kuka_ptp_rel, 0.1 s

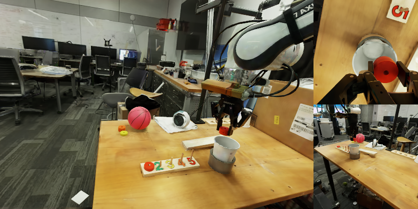R joints -2 -1 16 -124 -2 121 84, 508 121 154, -3 -2 -100, 94 34 -3, 36. Camera 106 510 387, 91 -28 -32, -26 -96 11

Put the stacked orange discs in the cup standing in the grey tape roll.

PTP_REL {A1 -0.13, A2 -0.10, A3 -0.18, A4 -0.29, A5 0.08, A6 0.28, A7 -0.35}
GRIP(0.1)
